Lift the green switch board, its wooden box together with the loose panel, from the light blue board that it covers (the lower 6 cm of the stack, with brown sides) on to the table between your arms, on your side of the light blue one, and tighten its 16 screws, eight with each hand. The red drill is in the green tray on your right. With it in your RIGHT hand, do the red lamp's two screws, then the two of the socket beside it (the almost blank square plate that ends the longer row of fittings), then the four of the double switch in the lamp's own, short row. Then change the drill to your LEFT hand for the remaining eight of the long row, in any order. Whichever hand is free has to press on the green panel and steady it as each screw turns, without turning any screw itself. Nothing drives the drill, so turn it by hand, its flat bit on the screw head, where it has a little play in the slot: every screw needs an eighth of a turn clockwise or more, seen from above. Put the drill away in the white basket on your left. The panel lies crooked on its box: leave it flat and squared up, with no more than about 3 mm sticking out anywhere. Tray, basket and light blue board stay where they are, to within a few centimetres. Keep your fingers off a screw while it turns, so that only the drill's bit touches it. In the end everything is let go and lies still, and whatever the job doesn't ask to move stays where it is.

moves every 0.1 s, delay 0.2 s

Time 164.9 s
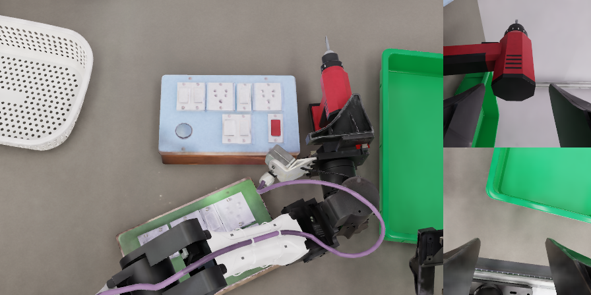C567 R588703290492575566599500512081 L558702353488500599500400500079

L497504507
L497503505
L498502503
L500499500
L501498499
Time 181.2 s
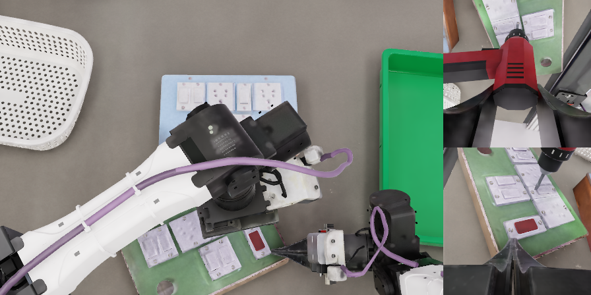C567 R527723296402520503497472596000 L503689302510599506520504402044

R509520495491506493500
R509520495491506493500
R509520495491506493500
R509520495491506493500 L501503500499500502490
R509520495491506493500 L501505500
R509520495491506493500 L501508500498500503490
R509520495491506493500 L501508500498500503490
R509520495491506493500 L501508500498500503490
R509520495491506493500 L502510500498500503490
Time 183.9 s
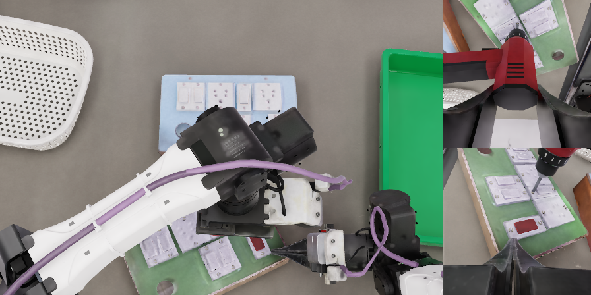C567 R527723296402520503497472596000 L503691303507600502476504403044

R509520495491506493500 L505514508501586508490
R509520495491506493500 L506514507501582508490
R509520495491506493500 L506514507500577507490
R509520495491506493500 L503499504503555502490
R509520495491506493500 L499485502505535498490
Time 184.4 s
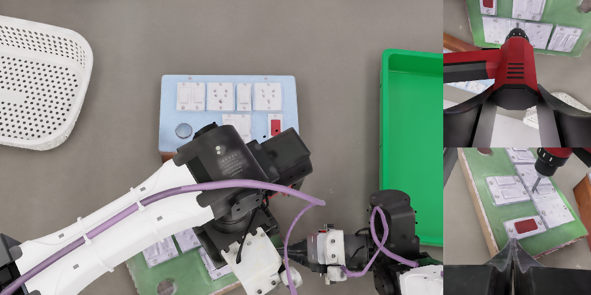C567 R527723296402520503497472596000 L504691304503600500407503464044

R509520495491506493500 L495477500506518494490
R509520495491506493500 L492469499507508491490
R509520495491506493500 L490470500506495491490
R509520495491506493500 L490471502504485491490
R509520495491506493500 L486477505502463490490
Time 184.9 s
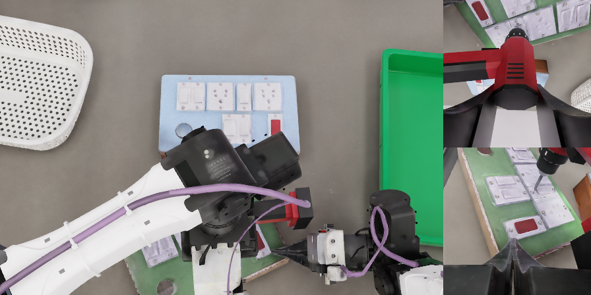C567 R527723296402520503497472596000 L503690305502600502400502492044

R509520495491506493500 L482483508499445490490
R509520495491506493500 L479484508498428489490
R509520495491506493500 L479484507497418488490
R509520495491506493500 L484485503497413488490
R509520495491506493500 L488489500496411488490
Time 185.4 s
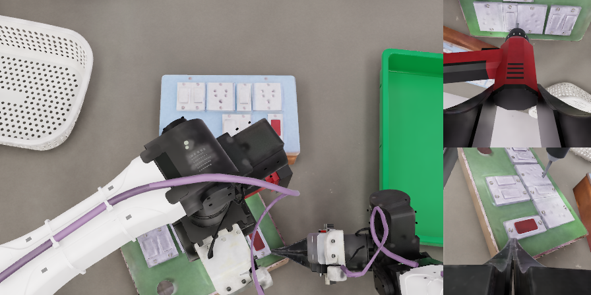C567 R527723296402520503497472596000 L497687307505600504415506448044

R509520495491506493500 L492492496494410489490
R509520495491506493500 L495493494493409489490
R509520495491506493500 L501491494494409488490
R509520495491506493500 L505490494494409488490
R509520495491506493500 L510490496493409488490
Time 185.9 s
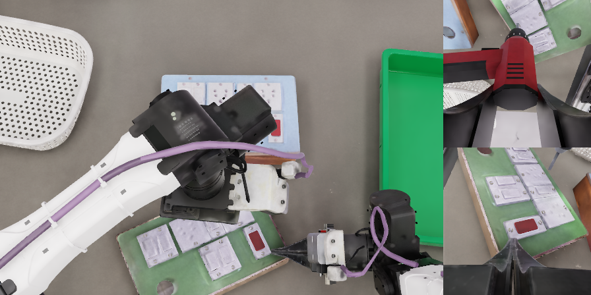C567 R527723296402520503497472596000 L492687308508599507500507400044

R509520495491506493500 L514490499493409487490
R509520495491506493500 L516491504493411488490
R509520495491506493500 L518492506492413488490
R509520495491506493500 L519496509494429491490
R509520495491506493500 L518502509494444494490
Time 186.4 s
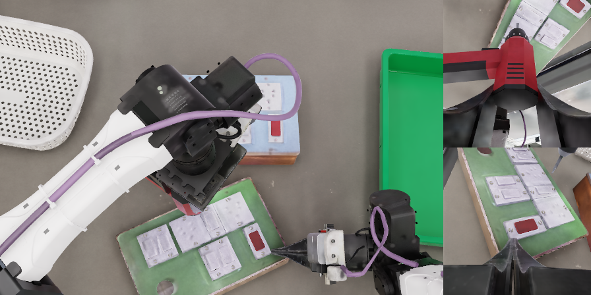C567 R527723296402520503497472596000 L494687309509599510586497449044

R509520495491506493500 L515504507495464496490
R509520495491506493500 L512504505496478498490
R509520495491506493500 L507498502498487498490
R509520495491506493500 L505493501500492497490
R509520495491506493500 L503492499500495497490
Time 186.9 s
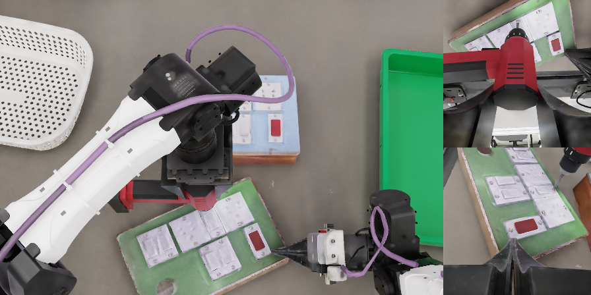C567 R527723296402520503497472596000 L500691313506600508600494502044

R509520495491506493500 L502491498500496497490
R509520495491506493500 L502491498500497497490
R509520495491506493500 L502491498500497497490
R509520495491506493500 L501491498500498498490
R509520495491506493500 L500492498
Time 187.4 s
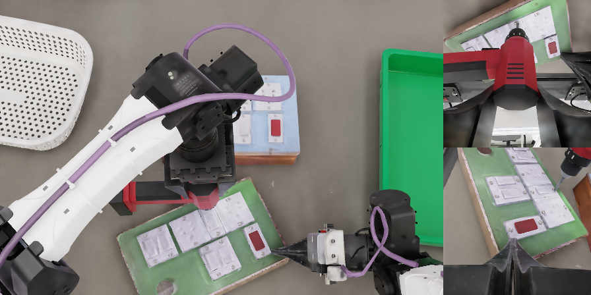C567 R527723296402520503497472596000 L500691313506600508600494505044

R509520495491506493500 L500493498
R509520495491506493500 L499497497
R509520495491506493500 L498498497
R509520495491506493500 L498498498
R509520495491506493500 L498498499
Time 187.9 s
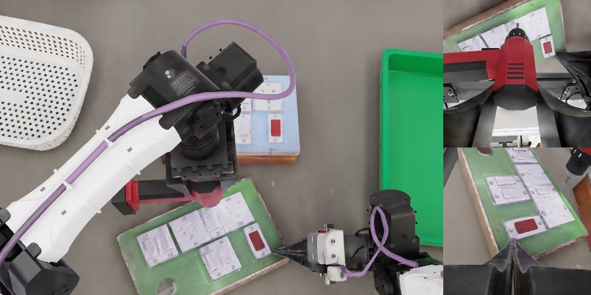C567 R527723296402520503497472596000 L501690313508599509599492507044

R509520495491506493500 L499498499
R509520495491506493500
R509520495491506493500
R509520495491506493500
R509520495491506493500 L498500500
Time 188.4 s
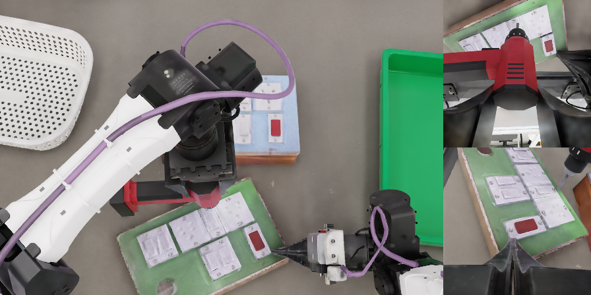C567 R527723296402520503497472596000 L500689313508599508599492507044

R509520495491506493500 L496500500500499500490
R509520495491506493500 L494500501
R509520495491506493500 L493500500499498500490
R509520495491506493500 L494500499
R509520495491506493500 L495500498
R509520495491506493500 L497500496
R509520495491506493500 L497500496
R509520495491506493500 L497500496
